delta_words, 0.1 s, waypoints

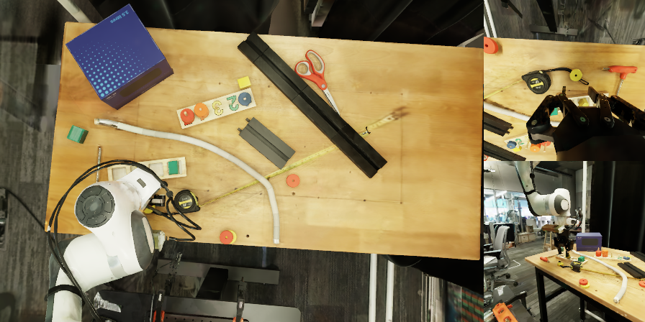R -250 962 -36, -1 100 -1, -100 -1 3, 54. Camera 1023, 0 100 7, 100 0 0

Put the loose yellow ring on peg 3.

R up 5 near 16 tipaway 1 ccw 7 tipright 1 open 1
